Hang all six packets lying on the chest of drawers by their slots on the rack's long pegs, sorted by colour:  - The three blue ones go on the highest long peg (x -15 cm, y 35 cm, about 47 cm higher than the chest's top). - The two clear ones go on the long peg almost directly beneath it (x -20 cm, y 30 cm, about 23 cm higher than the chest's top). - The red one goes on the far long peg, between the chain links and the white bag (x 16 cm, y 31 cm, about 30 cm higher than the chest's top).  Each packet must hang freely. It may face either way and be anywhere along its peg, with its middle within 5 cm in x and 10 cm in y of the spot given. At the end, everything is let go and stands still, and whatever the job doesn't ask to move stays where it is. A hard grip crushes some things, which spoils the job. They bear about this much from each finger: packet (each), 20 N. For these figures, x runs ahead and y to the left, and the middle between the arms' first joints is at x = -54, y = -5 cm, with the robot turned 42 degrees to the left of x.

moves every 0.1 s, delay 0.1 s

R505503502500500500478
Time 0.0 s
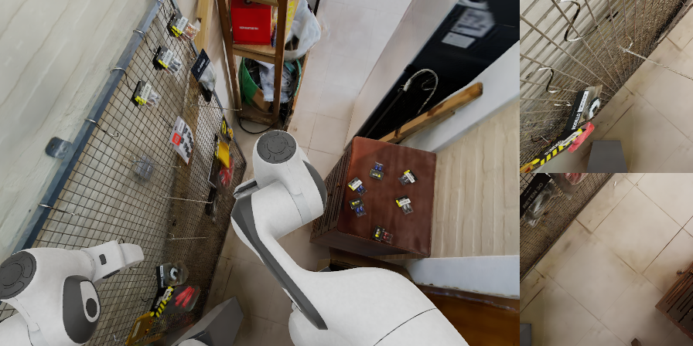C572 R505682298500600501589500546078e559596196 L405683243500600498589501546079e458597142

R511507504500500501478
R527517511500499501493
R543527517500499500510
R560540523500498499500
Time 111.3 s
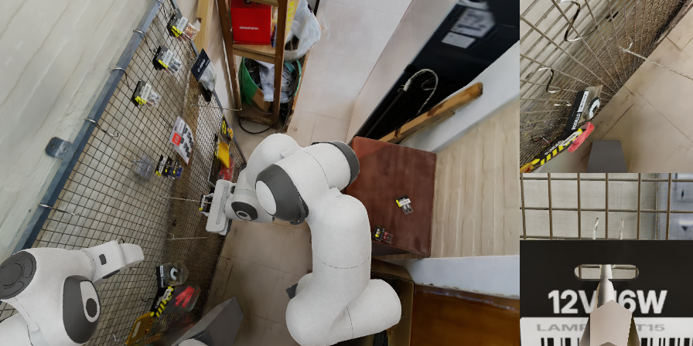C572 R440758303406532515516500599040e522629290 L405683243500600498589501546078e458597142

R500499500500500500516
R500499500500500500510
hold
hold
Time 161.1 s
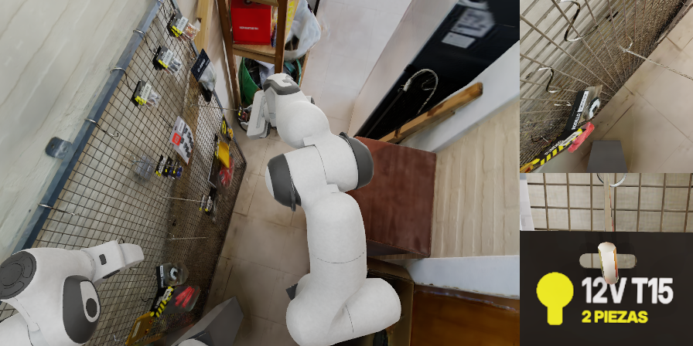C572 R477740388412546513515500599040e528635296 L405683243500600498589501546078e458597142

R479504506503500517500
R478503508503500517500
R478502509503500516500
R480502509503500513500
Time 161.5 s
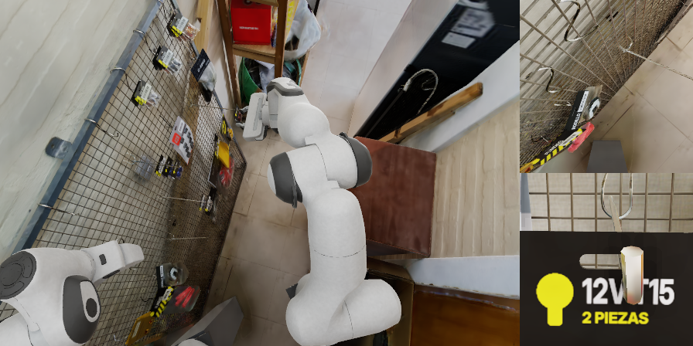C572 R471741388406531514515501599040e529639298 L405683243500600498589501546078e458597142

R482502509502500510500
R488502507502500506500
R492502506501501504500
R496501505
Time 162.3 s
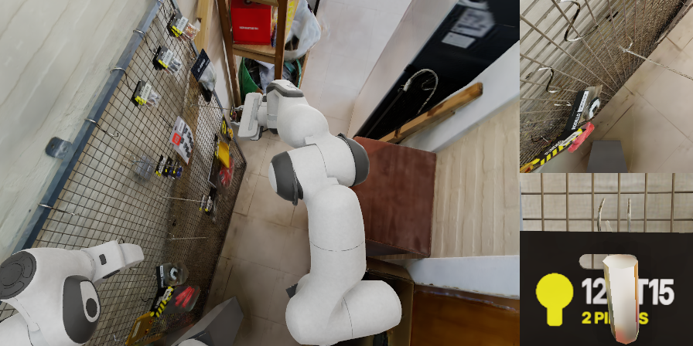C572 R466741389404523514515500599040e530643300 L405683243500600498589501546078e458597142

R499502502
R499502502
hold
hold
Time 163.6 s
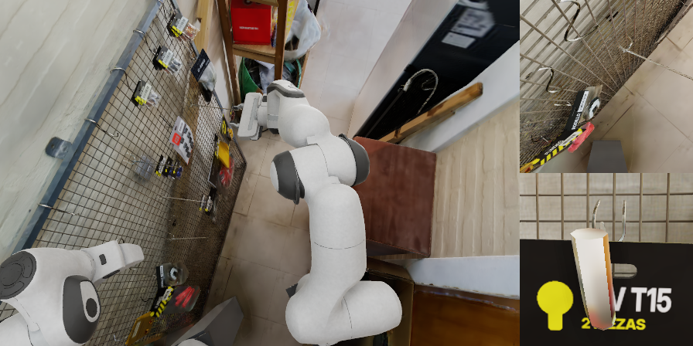C572 R466741390404522515515500599055e531645300 L405683243500600498589501546078e458597142

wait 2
R507498497
R514497496
R534494493
R553490489
R567486485
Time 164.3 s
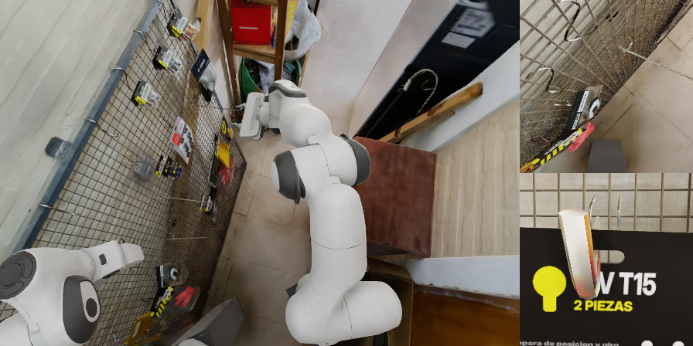C572 R470742391404523516516500599055e532644300 L405683243500600498589501546078e458597142

R574482481
R560483481
R544485482
R522489484499497502500
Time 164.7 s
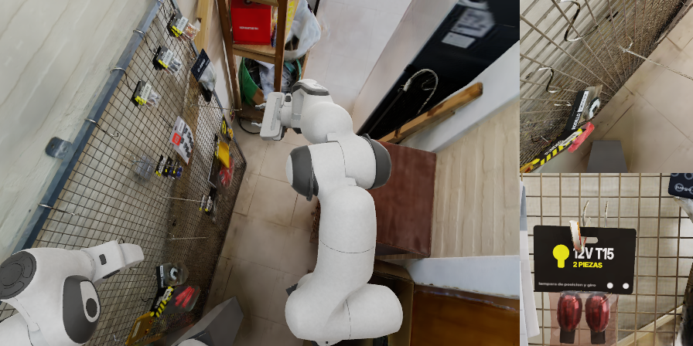C572 R492739389404523517518499598055e540639299 L405683243500600498589501546078e458597142

R507492486499497501500
R500494488499497501500
R499494490
R499495491
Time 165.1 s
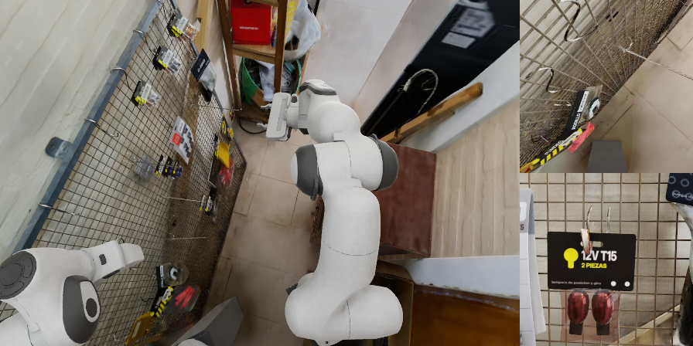C572 R494738388404523517517500599055e542638299 L405683243500600498589501546078e458597142

R500495491
R501495493
R502496495
R502498498
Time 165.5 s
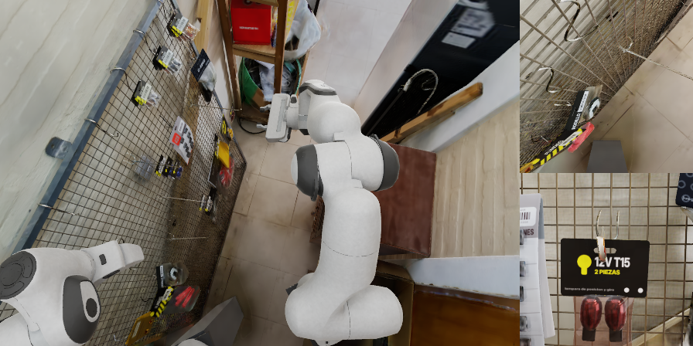C572 R493737386404522515515500599055e542637298 L405683243500600498589501546078e458597142

hold
hold
hold
hold
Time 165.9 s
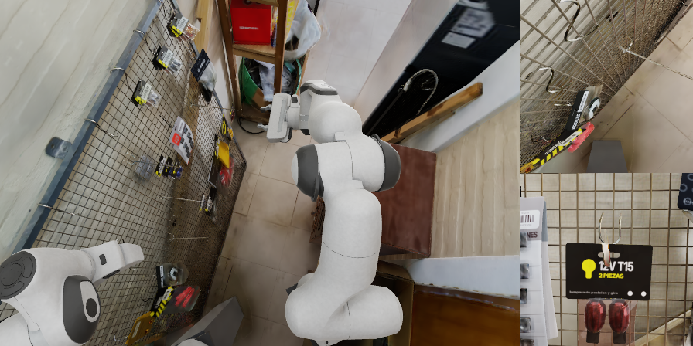C572 R494737386404522514515500599055e542636298 L405683243500600498589501546078e458597142

hold
hold
hold
hold
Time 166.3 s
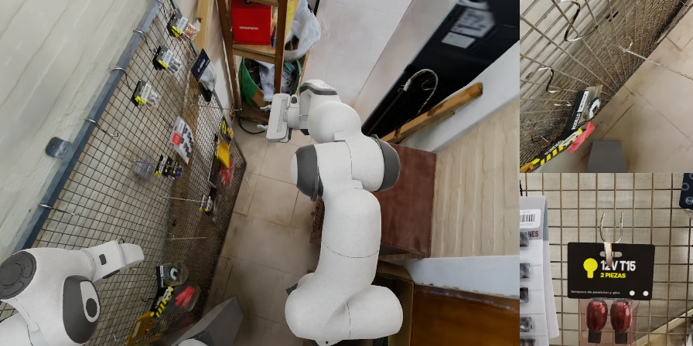C572 R493737386404522514515500599055e542636298 L405683243500600498589501546078e458597142

hold
hold
hold
hold
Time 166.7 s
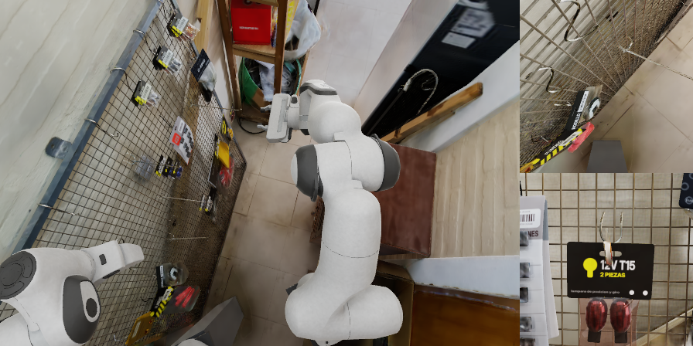C572 R494737386404522514515500599055e542636298 L405683243500600498589501546078e458597142

hold
hold
hold
hold
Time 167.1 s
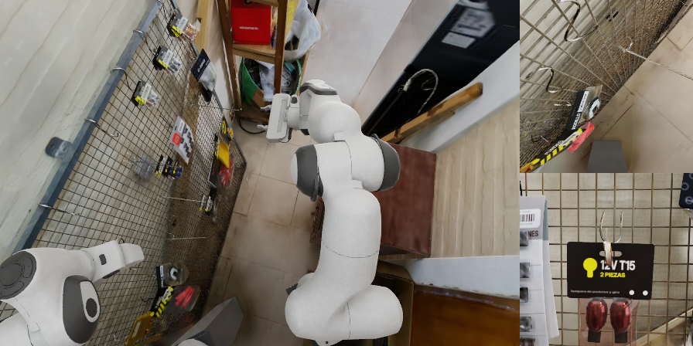C572 R494737386404522514515500599055e542636298 L405683243500600498589501546078e458597142

done
